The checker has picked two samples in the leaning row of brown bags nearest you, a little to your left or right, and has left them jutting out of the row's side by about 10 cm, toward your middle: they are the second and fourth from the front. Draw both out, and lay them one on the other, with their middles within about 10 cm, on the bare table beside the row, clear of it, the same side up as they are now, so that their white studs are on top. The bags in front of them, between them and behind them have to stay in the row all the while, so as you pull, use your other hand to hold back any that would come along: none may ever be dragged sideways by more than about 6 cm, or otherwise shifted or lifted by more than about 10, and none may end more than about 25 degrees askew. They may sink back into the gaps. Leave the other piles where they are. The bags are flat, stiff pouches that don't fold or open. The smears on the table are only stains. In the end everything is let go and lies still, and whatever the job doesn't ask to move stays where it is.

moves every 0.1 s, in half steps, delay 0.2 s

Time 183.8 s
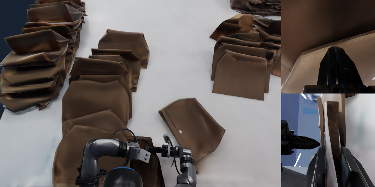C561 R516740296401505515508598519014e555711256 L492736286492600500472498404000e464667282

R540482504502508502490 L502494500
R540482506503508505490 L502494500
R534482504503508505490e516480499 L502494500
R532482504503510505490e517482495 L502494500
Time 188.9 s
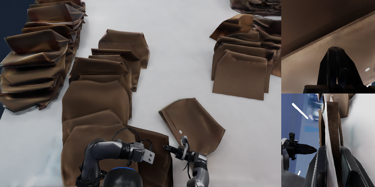C561 R535734298407501537508598516014e563705251 L497727284491600501471498404000e468662279

L534492492
L525494495
L523506496
L523514498
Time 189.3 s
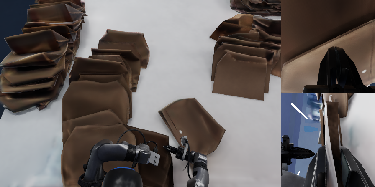C561 R535734298407502537509598516014e563705251 L502727282491600501471498404000e473662278

L525522497
L525522499
L518518499
L509522504
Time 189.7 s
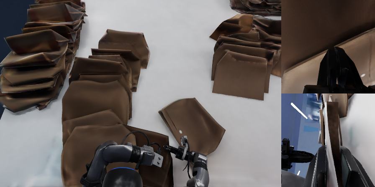C561 R535734298407503537509598516014e563704251 L506729280491600500471497404000e477664277

L501528504
L497534504
L487524506
L477514506
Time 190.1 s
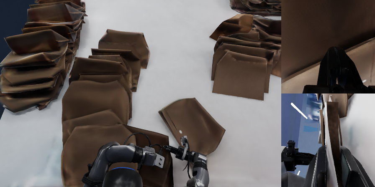C561 R535734298407503537509598516014e563704251 L508733280492600500471497404000e478667278

L479504504
L475504501
L473504501
L467504504
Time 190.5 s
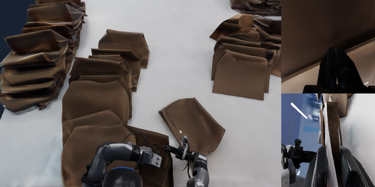C561 R535734298407503537509598516014e563705251 L505735281492600500472498404000e476669279

L467504502
L467504502
L471504501
L473504501
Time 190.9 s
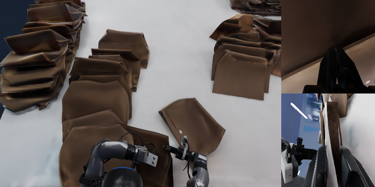C561 R535735298407503537509598516014e563705251 L500736282493600500472498404000e471668281

L475504501
L477504502
L480504500
L482504501
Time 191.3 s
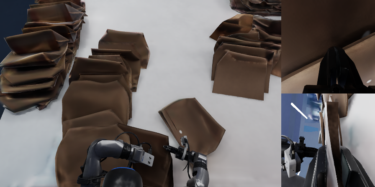C561 R535734298407503537509598516014e563705251 L496736282493600500472498404000e468668282

L481504503
L483504503
L483504503
L485502503
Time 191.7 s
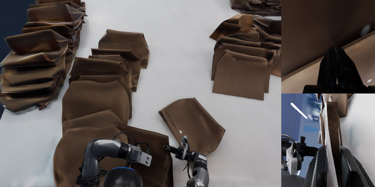C561 R535735298407503537509598516014e563705251 L493736282493600500472498404000e465668282

L485502501
L487504502
L487504504
L487504504
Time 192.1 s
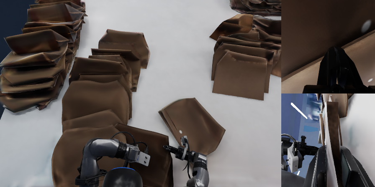C561 R535734298407503537509598516014e563705251 L492736282493600500472498404000e463668282

L485502503
L485502503
L485504503
L487504504
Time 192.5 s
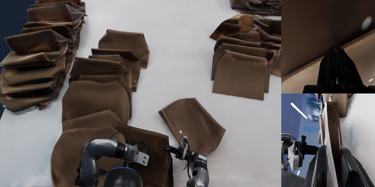C561 R535735298407503537509598516014e563705251 L490736282493600500472498404000e462668282

L487504504
L485504503
L489504502
L492502500
